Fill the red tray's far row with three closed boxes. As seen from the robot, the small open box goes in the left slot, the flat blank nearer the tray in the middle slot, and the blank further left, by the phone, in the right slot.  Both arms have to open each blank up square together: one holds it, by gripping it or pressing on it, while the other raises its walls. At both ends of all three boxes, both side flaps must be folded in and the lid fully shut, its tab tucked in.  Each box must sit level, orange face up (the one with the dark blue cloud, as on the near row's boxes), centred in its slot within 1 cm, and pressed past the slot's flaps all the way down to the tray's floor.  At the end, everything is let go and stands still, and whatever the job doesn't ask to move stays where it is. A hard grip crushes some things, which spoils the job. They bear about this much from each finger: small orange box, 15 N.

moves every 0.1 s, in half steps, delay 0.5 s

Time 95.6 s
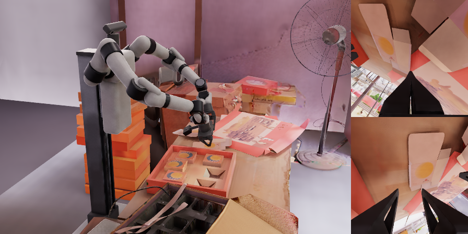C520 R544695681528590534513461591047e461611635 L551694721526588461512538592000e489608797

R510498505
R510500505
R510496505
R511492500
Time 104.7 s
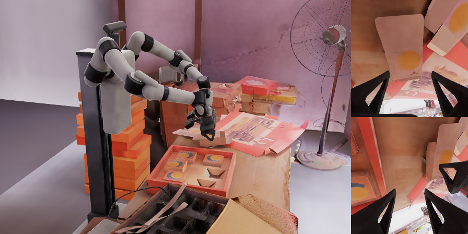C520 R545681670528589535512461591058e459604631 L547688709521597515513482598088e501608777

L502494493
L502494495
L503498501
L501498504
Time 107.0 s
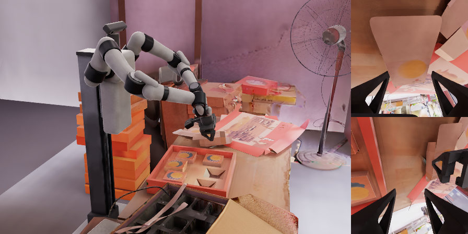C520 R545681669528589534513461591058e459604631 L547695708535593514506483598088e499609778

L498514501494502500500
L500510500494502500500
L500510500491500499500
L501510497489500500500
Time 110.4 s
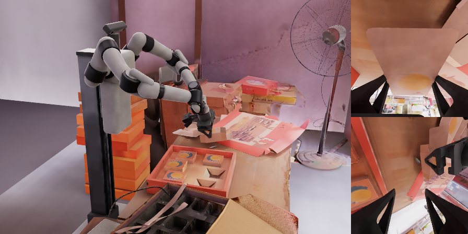C520 R542674670529586542522451584062e454601627 L546694708536593497509500600080e497608784

R482478509505510507500 L500480500499512485500
R484478508504512505500 L502480499499510485500
R487490505501508504500 L503484501499506492500
R485490505500506506506 L502484499497508491500
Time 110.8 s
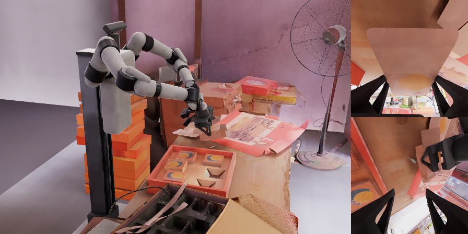C520 R540669671530584545529447580063e451598624 L546691708544590496515496599080e496606786

R484486508501512508506 L502480499495512487500
R481478513501512508500 L498480501494512489500
R481478511501512508500 L502478499494512489500
R488488507499508504500 L504482501497508491500
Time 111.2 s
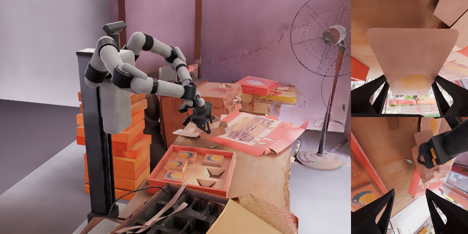C520 R538664672531583546537445575063e447595623 L546688708551586493522495597080e495604788

R488490507498508505500 L500486500497508491500
R484488510497510510500 L497482499494512489500
R482480515497510510500 L496480499492512490500
R484478514496512508500 L500478500494512489500
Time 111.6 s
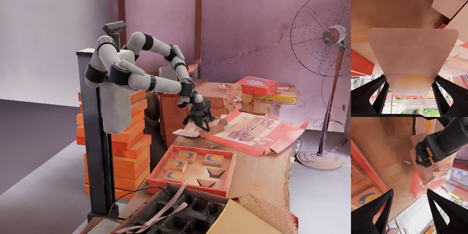C520 R535660674531584545545446571069e445591622 L546685707556581486529497596080e493602790

R484490510496508508500 L500484500495508493500
R486490509496506508505 L500484500495508493500
R485488512495510508505 L497480499492512490500
R483480519495510508500 L496480499491512488500
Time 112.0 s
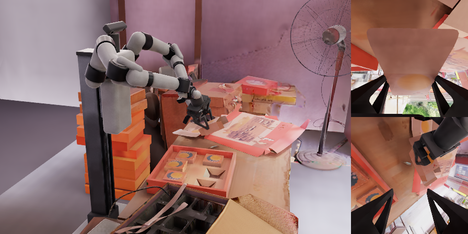C520 R534657675531586542553448567069e442588621 L546682707561577478536498593080e491600792

R483478519495510510500 L496480501492512490500
R487490511496508508500 L496488499494508496500
R488492513496506506500 L496488501494508494500
R485492516495510508500 L493484498493512492500
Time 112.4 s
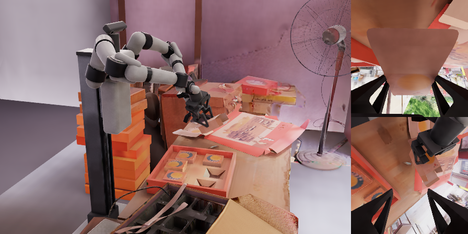C520 R532653677530588538560452564072e441584621 L546679707563572471543499590080e490598795

R484482521493510511500 L492484501491512493500
R485480522493510511500 L492482501490512491500
R488490519496504506500 L494490502494508494500
R485492524494502506506 L490494502494508496500
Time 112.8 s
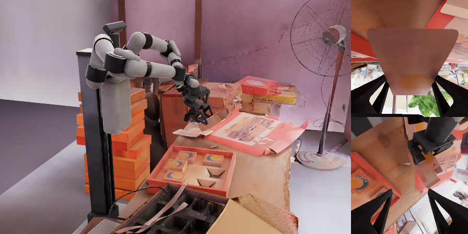C520 R531648679529590533566456561073e440580622 L546676706565566463549501587080e487596797

R485494524493508511506 L489488500492512495500
R486484533493508511500 L488486502491514493500
R488482532493506509500 L488486502491512493500
R489490523494502506500 L490492502494508496500
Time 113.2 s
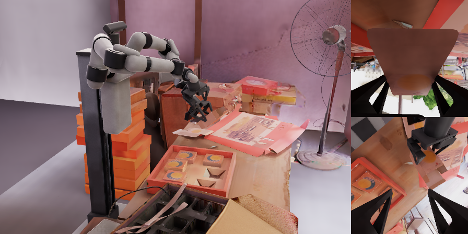C520 R530644681527592527574462556073e440577624 L545672706566559453556502583080e485595799

R490492525494504506500 L487494500494508496500
R491490527493508509500 L487488500492512495500
R489484534491506510500 L484490502490514495500
R489484536491506510500 L486488503491512493500
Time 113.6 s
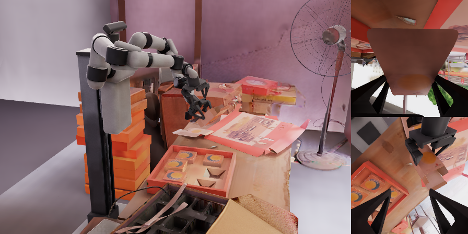C520 R529642684524595523579468553078e442574625 L544669706564554446563504578080e484594800

R492490524494502506500 L489496504494506496500
R494490524496502506506 L489498506494508496500
R494488525493508509506 L487494505492512495500
R497482533491508510500 L483496506492512495500
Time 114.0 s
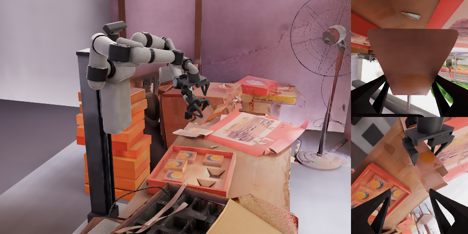C520 R528638687520597516584475549078e444571629 L542667705562547437569505572080e482593802

R498480535491506510500 L483496506492512495500
R497490522494504506500 L489498504494508496500
R497492522494504506500 L489500506494508496500e504492492
R498490524493508509500 L482498502490512495500e504494492
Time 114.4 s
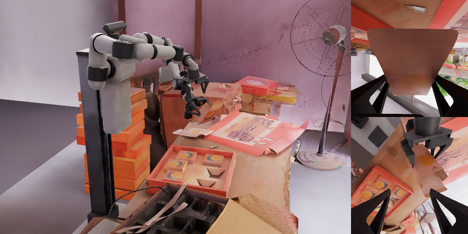C520 R527636691516598511586480547081e447569632 L540665705559541431574506567080e481593803

R499486532490508508500 L485492499489514493500
R498484535490508508500 L489482493488514490500
R496492525494504506500 L491494499494508494500
R498492524494504506506 L491500503494508496500
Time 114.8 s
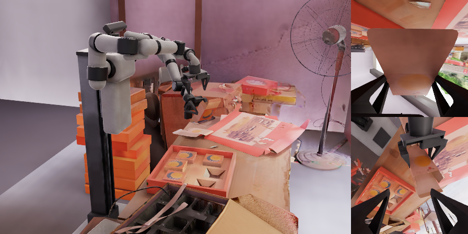C520 R527633696512599505589487543084e451567637 L537663706555535424579506561080e480594804

R498492524493506509506 L485496501490512495500
R499488532491506510500 L484500502489514493500e510502488
R498488535491506510500e517476558 L483498500489514493500e514502485
R497492527494504506500e506476547 L488496496494510496500
